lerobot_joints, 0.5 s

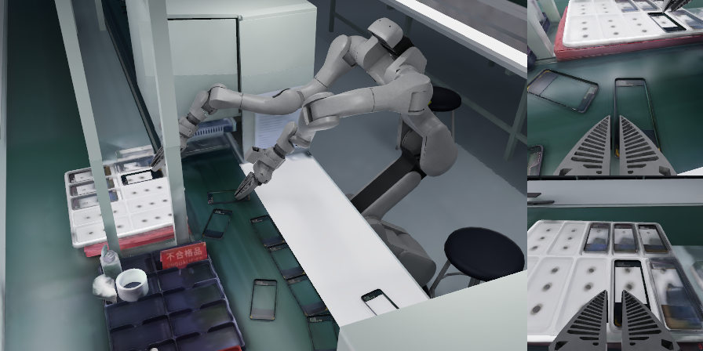R joints -7 4 24 -64 -46 -54 37, 790 -346 96, 69 2 -72, 2 -100 0, 23. L joints -41 -4 135 -102 -142 -33 58, 508 -123 34, 63 -12 -76, -19 -98 0, 12. Camera 990 1484 1273, -28 -78 -56, -94 34 0
{"right_j1.pos": -6.7, "right_j2.pos": 4.3, "right_j3.pos": 24.0, "right_j4.pos": -63.9, "right_j5.pos": -45.8, "right_j6.pos": -54.2, "right_j7.pos": 36.7, "right_grip.pos": 19, "left_j1.pos": -40.7, "left_j2.pos": -4.4, "left_j3.pos": 134.9, "left_j4.pos": -102.2, "left_j5.pos": -142.3, "left_j6.pos": -32.7, "left_j7.pos": 57.7, "left_grip.pos": 10}

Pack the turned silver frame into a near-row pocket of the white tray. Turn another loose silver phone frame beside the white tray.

{"right_j1.pos": -23.0, "right_j2.pos": 13.8, "right_j3.pos": 17.7, "right_j4.pos": -89.9, "right_j5.pos": -47.4, "right_j6.pos": -61.9, "right_j7.pos": 35.6, "right_grip.pos": 20, "left_j1.pos": -56.4, "left_j2.pos": 2.1, "left_j3.pos": 140.5, "left_j4.pos": -110.0, "left_j5.pos": -144.3, "left_j6.pos": -18.4, "left_j7.pos": 39.5, "left_grip.pos": 20}
